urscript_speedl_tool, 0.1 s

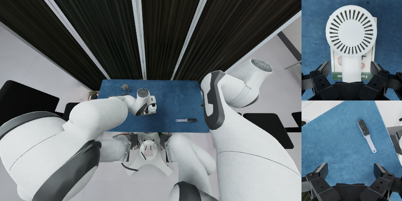R 378 553 213, -1 100 -1, -48 -1 -88, 85. L -44 795 227, 0 100 0, 20 0 -98, 76. Camera 884, 0 94 35, 100 0 0

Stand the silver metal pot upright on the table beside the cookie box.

speedl(in_tool([0.000, 0.000, 0.000, 0.00, 0.00, 0.00]), a=5) # right
rq_move(0) # right
speedl(in_tool([-0.055, -0.088, -0.114, 0.00, 0.00, 0.00]), a=5) # left
rq_move(28) # left
